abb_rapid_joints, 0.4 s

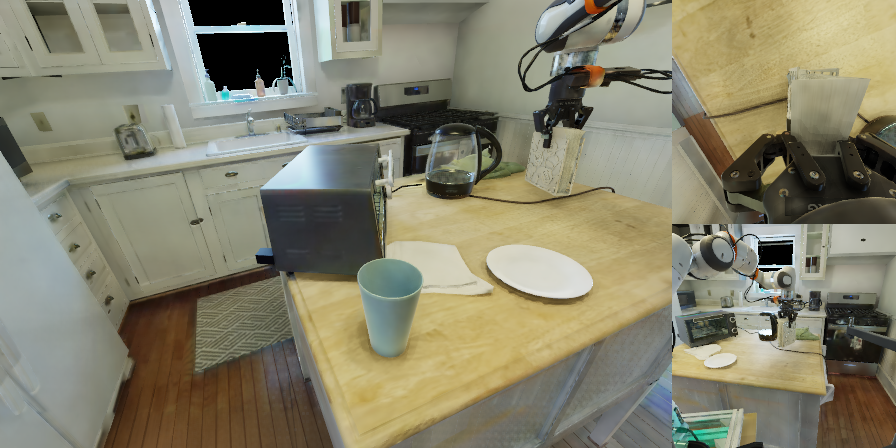R joints -30 42 -17 -70 10 106 -5, 538 -487 169, -7 4 -100, 66 75 -2, 41. Camera 295 483 379, 71 -53 -47, -63 -78 -7
MoveAbsJ [-30.3,42.2,-17.2,-69.8,10.4,106.4,-5.4], vmax, fine, tool0;
g_MoveTo 41.3;

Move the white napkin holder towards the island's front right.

MoveAbsJ [-29.0,32.8,-20.8,-85.8,12.1,114.5,11.2], vmax, fine, tool0;
g_MoveTo 1.2;
